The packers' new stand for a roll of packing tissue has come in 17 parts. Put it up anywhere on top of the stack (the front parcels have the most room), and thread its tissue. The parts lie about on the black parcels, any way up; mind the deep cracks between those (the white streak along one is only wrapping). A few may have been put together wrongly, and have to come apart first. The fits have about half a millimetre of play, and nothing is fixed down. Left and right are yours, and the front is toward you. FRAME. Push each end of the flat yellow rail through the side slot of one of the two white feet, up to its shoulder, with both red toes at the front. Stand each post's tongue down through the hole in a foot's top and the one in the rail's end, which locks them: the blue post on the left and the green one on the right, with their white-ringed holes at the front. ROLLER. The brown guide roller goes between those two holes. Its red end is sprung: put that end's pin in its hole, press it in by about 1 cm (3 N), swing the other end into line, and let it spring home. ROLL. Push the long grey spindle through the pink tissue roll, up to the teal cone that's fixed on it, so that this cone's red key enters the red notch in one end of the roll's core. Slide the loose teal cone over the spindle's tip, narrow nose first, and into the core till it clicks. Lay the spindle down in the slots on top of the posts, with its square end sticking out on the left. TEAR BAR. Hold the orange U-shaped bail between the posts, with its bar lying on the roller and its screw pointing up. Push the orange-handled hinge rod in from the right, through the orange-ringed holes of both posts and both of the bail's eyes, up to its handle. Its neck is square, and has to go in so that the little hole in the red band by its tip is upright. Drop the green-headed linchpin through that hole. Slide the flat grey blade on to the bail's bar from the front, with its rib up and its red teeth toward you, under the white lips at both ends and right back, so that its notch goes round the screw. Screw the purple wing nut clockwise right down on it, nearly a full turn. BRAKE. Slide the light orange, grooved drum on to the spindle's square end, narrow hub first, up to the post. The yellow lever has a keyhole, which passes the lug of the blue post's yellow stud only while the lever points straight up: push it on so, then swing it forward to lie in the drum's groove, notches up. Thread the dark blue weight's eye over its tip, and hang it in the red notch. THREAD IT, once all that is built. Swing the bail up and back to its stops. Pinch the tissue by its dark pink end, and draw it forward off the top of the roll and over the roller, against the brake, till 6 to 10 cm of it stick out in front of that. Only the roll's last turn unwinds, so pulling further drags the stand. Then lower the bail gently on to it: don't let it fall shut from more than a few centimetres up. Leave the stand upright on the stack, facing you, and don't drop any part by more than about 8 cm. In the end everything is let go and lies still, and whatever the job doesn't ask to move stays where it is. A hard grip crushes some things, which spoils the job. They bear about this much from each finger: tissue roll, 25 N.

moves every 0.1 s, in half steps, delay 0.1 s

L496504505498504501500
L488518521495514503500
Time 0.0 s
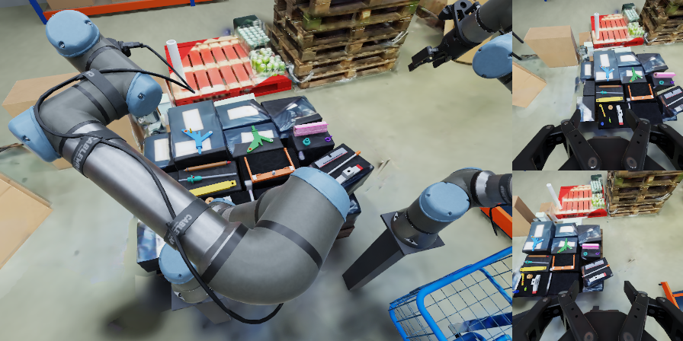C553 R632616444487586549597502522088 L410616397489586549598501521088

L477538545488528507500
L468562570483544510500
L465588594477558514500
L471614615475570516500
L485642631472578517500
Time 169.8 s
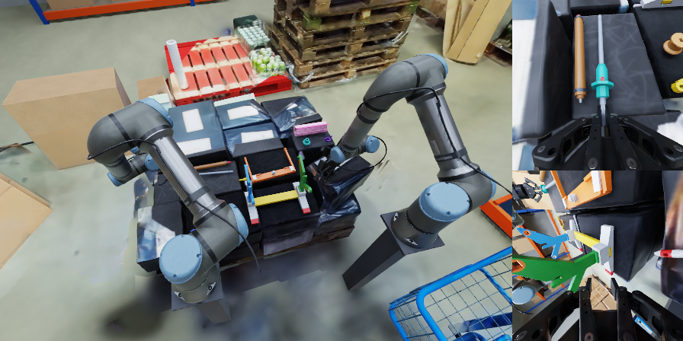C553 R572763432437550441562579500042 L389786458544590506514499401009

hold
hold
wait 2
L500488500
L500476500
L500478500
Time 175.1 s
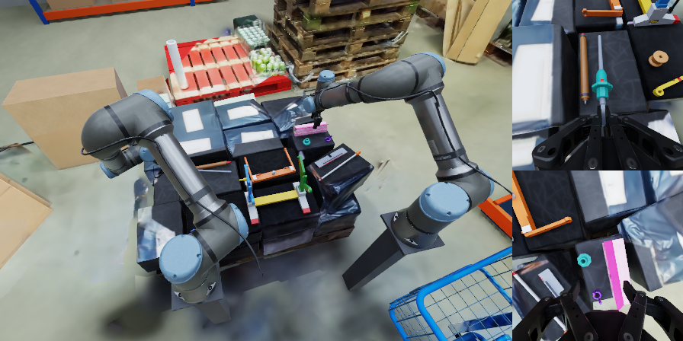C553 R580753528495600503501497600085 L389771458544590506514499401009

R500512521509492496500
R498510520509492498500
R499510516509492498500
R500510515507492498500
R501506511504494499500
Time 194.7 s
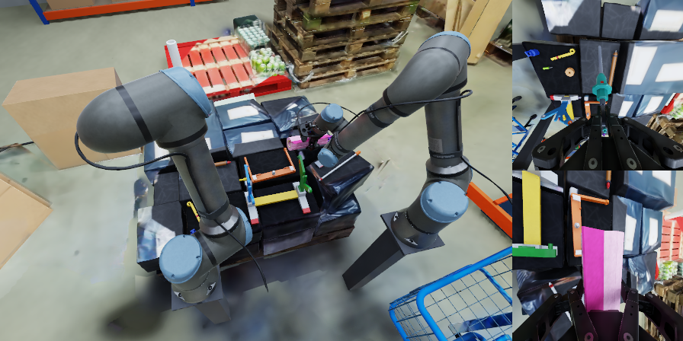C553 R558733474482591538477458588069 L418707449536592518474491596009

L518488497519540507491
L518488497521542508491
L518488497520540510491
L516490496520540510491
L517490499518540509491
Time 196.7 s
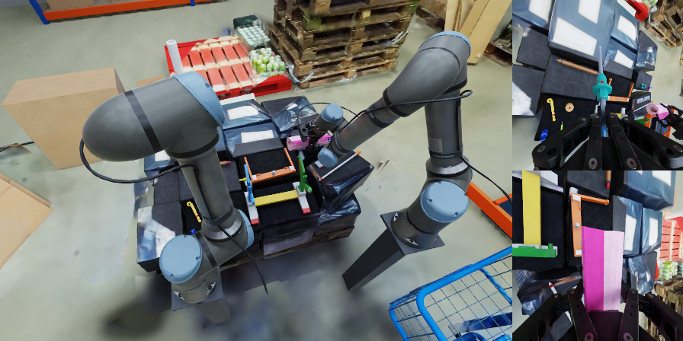C553 R558733474482591538477458588069 L431702445538589525579455541009

L511498499511522505491
L510498501510522507491
L509498498509518505491
L509498498509518505491
L507498498507516504491
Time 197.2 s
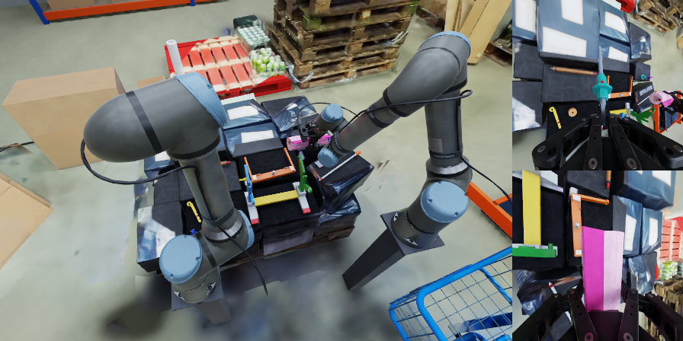C553 R558733474482591538477458588069 L433702445539589525586455524009

L506498500507516504491
L506498500507514504491
L506498500507514504491
L506498500507512504491
L506498500507512504491
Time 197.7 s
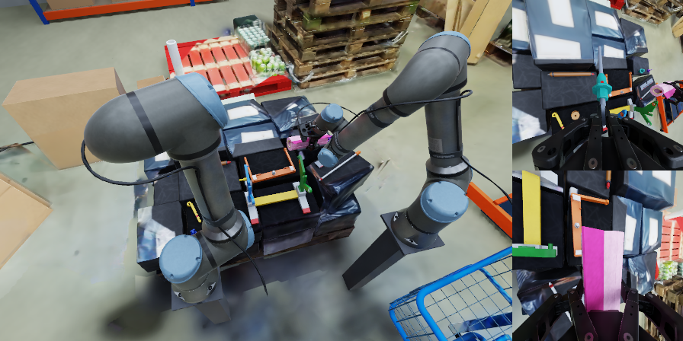C553 R558733474482591538477458588069 L434702445539589525590457512009

L506498500507512504491
L506498500508514502491
L506498500508514502491
L506500500507514504491
L506500500505512504491
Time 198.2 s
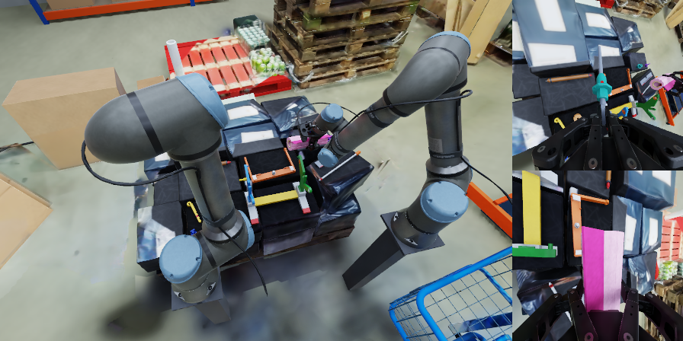C553 R558733474482591538477458588069 L435702444540588526591459500009

L504498499503508503491
hold
hold
hold
L506500500507516504491
L513502499514530508491
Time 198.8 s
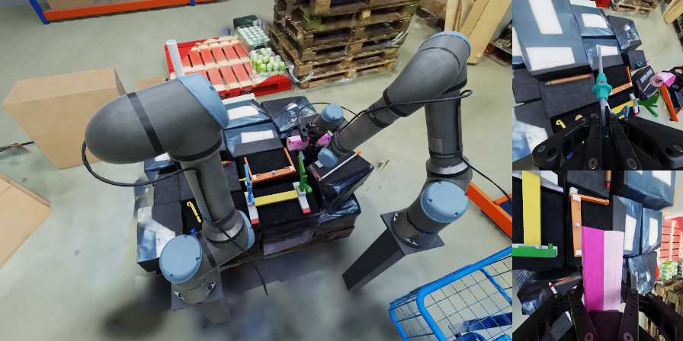C553 R558733474482591538477458588069 L436702444540588526592460495009

L517504499520540510491
L517504499520540510491
L517504499518540509491
L517504499518540511491
L518504497520540512491
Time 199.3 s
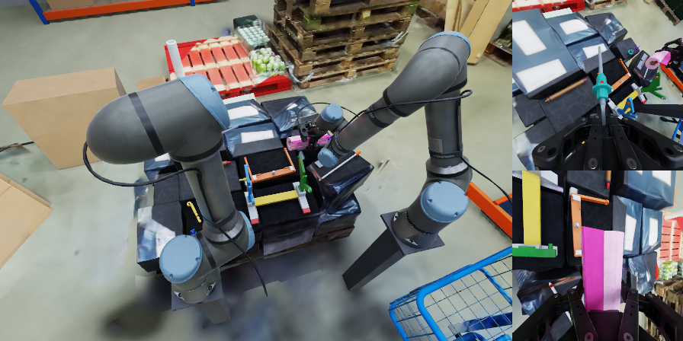C553 R558733474482591538477458588069 L439702444541588526588470463009

L516506496520540512491
L515506498520540510491
L516506501518538509491
L517508499520540510491
L518510497520538512491
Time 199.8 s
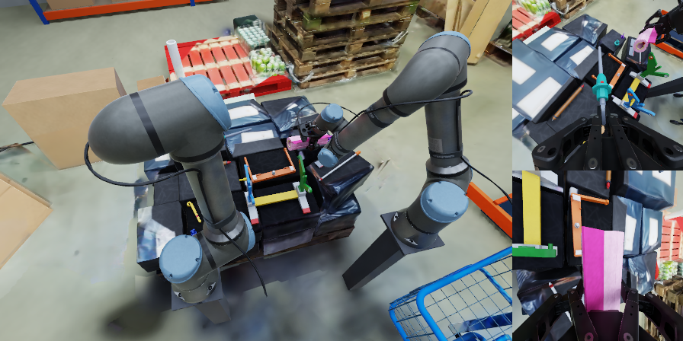C553 R558733474482591538477458588069 L442704443541587527573486433009

L516510496520540512491
L517512499518538511491
L515512498518540511491
L517514499520540512491
L517512499520540512491
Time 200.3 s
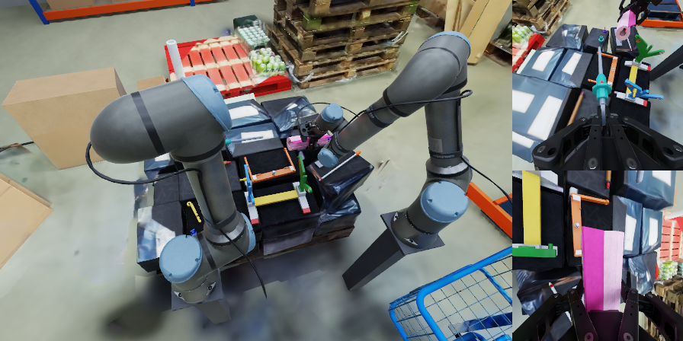C553 R558733474482591538477458588069 L446706443542587527549503413009

L517514499520538512491
L519518499513526506491
L521524500506512502491
L523526500500504500491
L523524498
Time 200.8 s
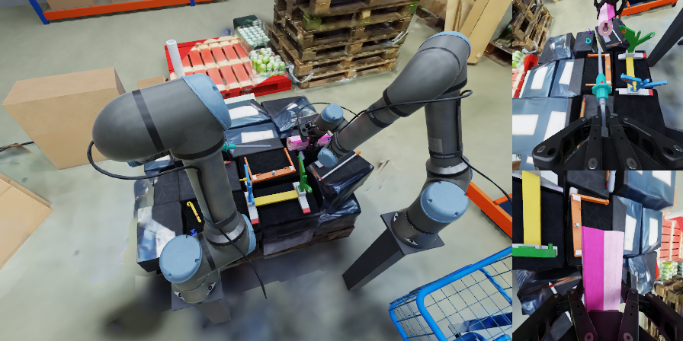C553 R558733474482591538477458588069 L450710443542586527530515406009

L521526498502504501491
L521526498
L519522499
L516518501
L512520501
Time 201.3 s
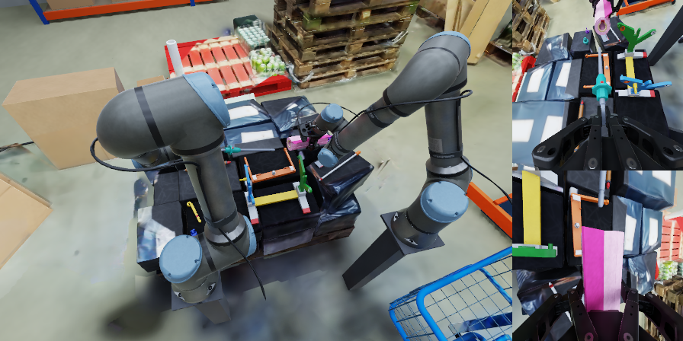C553 R558733474482591538477458588069 L454715443543586527528516405009

L512522501
L513520499
L511516499
L508516500
L508514500
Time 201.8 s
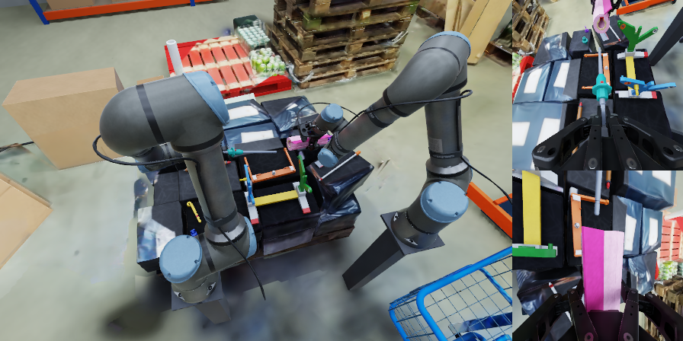C553 R558733474482591538477458588069 L457719443543586527528516405009

L508514500
L506512500
L506512500
L506510500
L506508500
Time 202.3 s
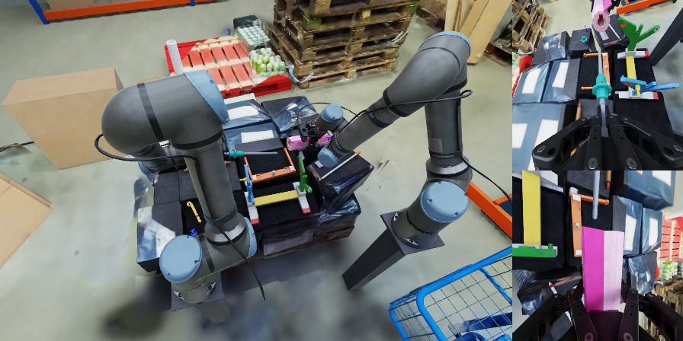C553 R558733474482591538477458588069 L458722443543586527528516405009

L504508499
L504508499
L504508499
L504506501
L504506501
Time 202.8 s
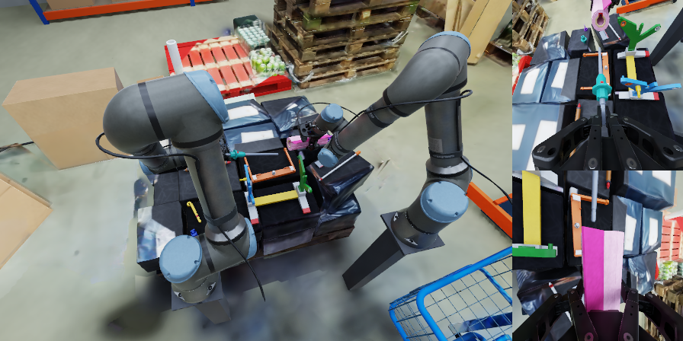C553 R558733474482591538477458588069 L459723443543586527528516405009

L502506501
L502506501
L502506501
L504506499
L504506499
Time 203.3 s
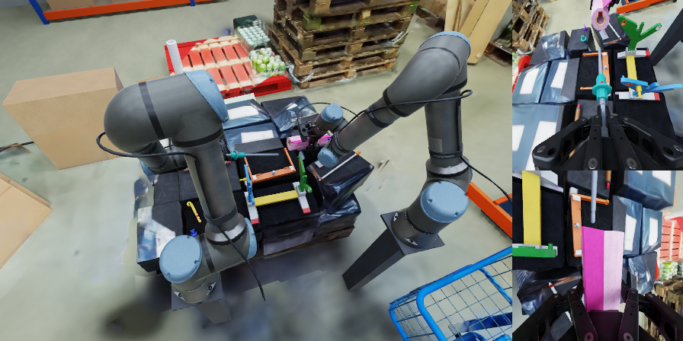C553 R558733474482591538477458588069 L460724443543586527528516405009

L504506499
L502506499
L502506499
L502504501
hold
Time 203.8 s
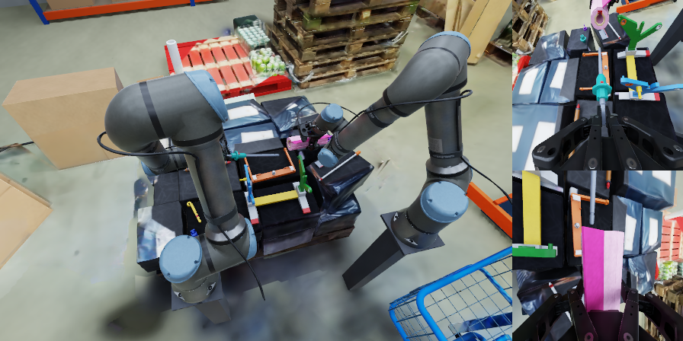C553 R558733474482591538477458588069 L461725443543586527528516405009

hold
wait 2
R500500500498500506500 L502488499
R500498500497498510500 L505476497
R500500500498498508500 L505478497
R500500500498498508500 L505478497
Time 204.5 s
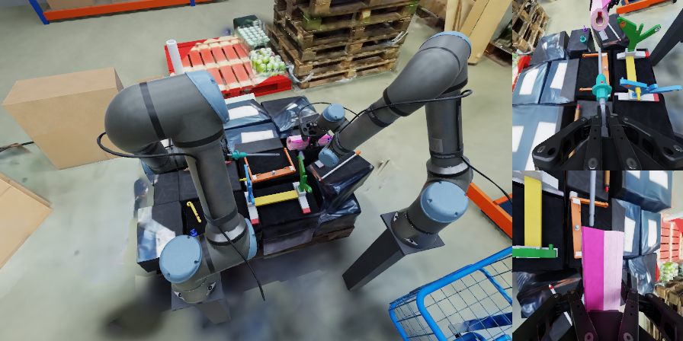C553 R558733474478590537478458588069 L461723443543586527528516405009

R500500500497498510500 L505476495
R500500500497498510500 L505476497
R501500498498498508500 L505476497
R501500498497500510500 L507474496
R502500501498500508500 L505476497
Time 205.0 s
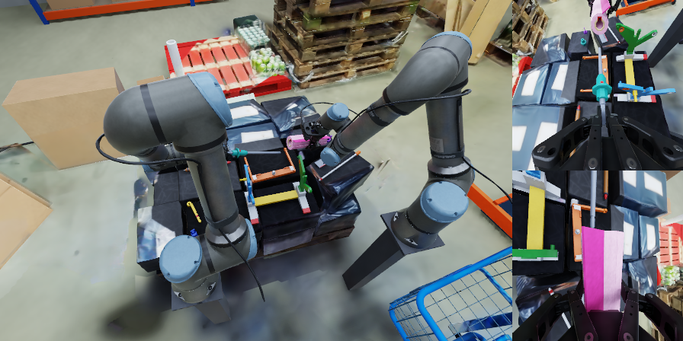C553 R558733474472589535479459589069 L462718442543586527528516405009

R502500501498500508500 L505478497
R500500500497498510500 L505474497
R500498500499498510500 L504476499
R500500500498498508500 L504476499
R500500500498498508500 L505476497
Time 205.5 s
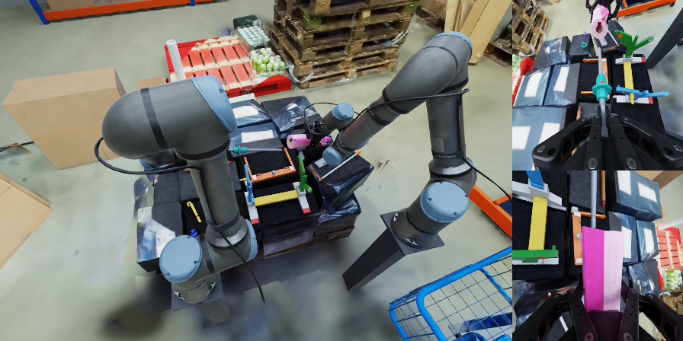C553 R557733474465588533481459589069 L464713441543586527528516405009

R500500500498498508500 L505476497
R499498502499498510500 L505476497
R500498500497498510500 L505474497
R502500501498500508500 L505476497
R500500500498500508500 L505476497
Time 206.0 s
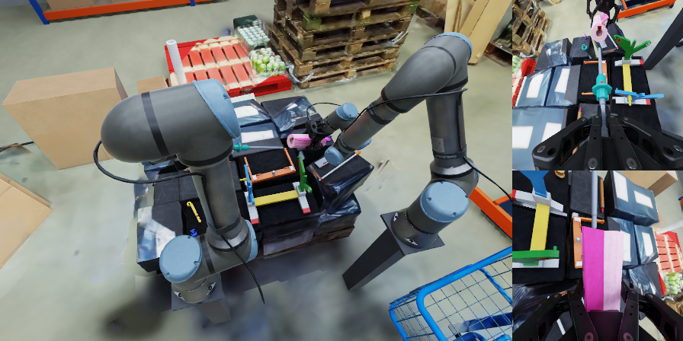C553 R557733473459586531483459590069 L465708441543586527528516405009

R499500502497500510500 L505474497
R500500500497498510500 L504476499
L504480499
L505480497
L505476497
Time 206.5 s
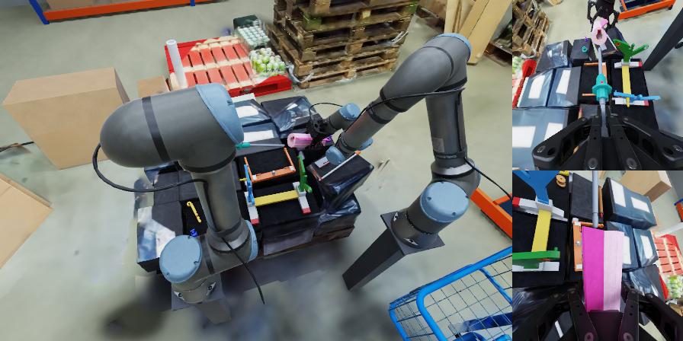C553 R557732473454584530484460590069 L466703440543586527528516405009

L505478497
L504480499
L504480499
L502482499
L502488499
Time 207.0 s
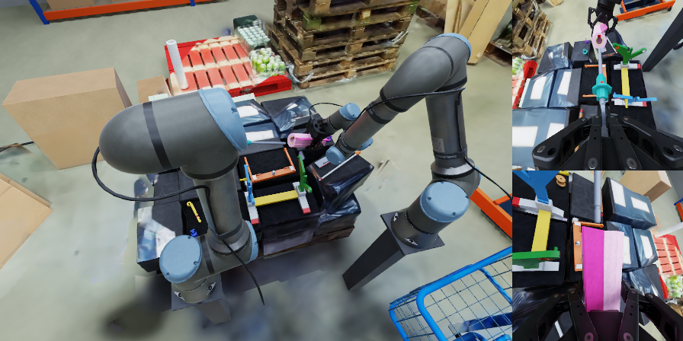C553 R557732473454584530484459590069 L467699440543586527528516405009

L504490499
L508492502
L508490502
L508492502
L506492500
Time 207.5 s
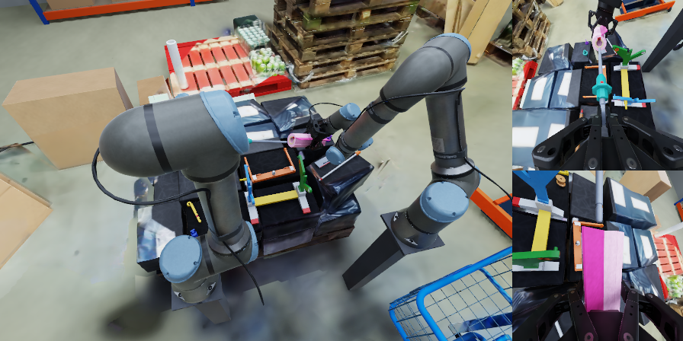C553 R557732473454584530484459590069 L468697440543586527528516405009

L506492500
L506494502
L506496502
L506498502
L506498502
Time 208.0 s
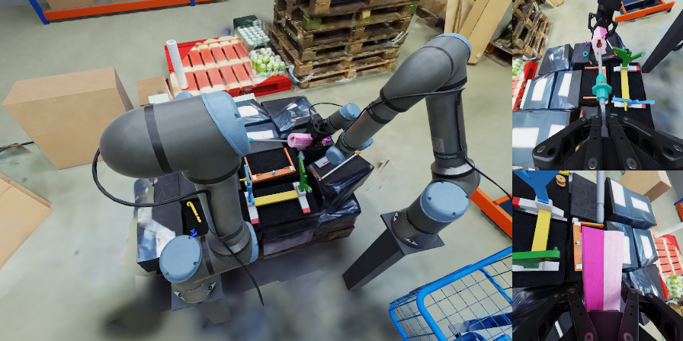C553 R557732473454584530484459590069 L470696440543586527528516405009

L506498502
L506498502
L504498501
L506498502
L503498503
